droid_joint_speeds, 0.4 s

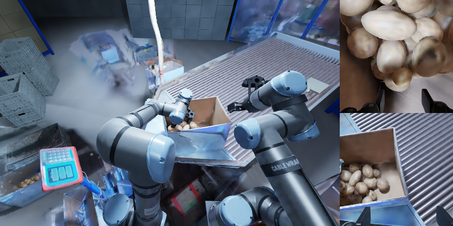R joints -71 -54 -111 -78 83 15, 377 -302 450, 47 2 -88, 2 -100 -1, 88. L joints -107 -106 -103 -58 103 87, 526 10 154, 11 20 -97, -96 26 -6, 54. Camera -114 15 973, 67 2 -74, 2 -100 -1

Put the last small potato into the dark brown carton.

[0.00, 0.00, 0.00, 0.00, 0.00, 0.00, 0.00, 0.01, -0.02, 0.00, 0.01, 0.00, -0.02, 0.38]
